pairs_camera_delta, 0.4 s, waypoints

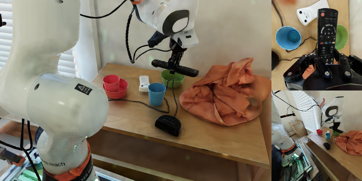R 173 -99 966, 0 68 73, 47 -65 60, 48. Camera 630, 0 -80 -60

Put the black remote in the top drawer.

position x=-54 y=+96 z=-140 rotation rx=-5.3 ry=-13.5 rz=+5.5 grip=-40
